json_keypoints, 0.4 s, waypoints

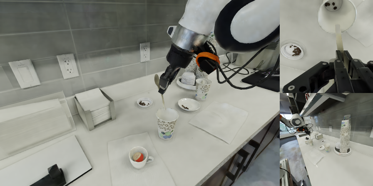R 514 199 216, 34 11 -93, -30 95 0, 10. Camera 231 544 447, 67 -56 -48, -66 -75 -3
{"arm": {"points": [472.8, 185.4, 327.9, 518.2, 184.5, 215.8, 509.2, 213.1, 216.0]}}

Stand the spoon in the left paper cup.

{"arm": {"points": [463.7, 183.0, 267.8, 507.5, 186.6, 155.7, 501.5, 205.8, 155.8]}}
